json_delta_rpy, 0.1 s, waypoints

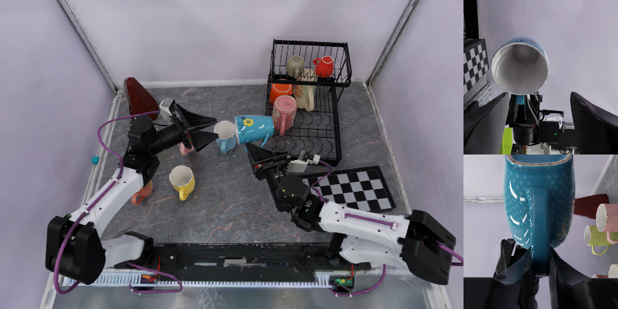R 254 -40 283, 96 29 4, 3 2 -100, 15. L 299 69 317, 52 -86 -4, 4 -2 100, 66. Camera -154 -20 965, 49 5 -87, 1 -100 -5

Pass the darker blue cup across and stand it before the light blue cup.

{"right": {"position": {"x": 0.5, "y": -0.3, "z": -2.5}, "rotation": {"roll": -0.5, "pitch": 0.5, "yaw": 0.6}, "grip": 0.00}, "left": {"position": {"x": 6.3, "y": -23.5, "z": 1.8}, "rotation": {"roll": 0.1, "pitch": 0.3, "yaw": 0.1}}}
